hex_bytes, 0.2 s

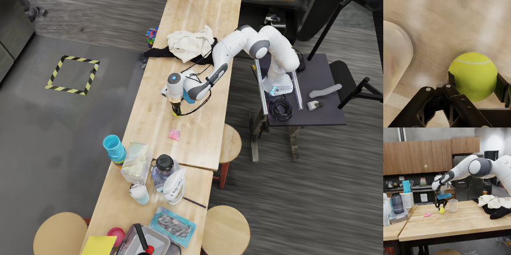R -64 1483 870, 1 100 1, 26 1 -97, 51. Camera 1527, 2 89 45, 100 -2 0

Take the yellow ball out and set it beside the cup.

800802810800800800DF6
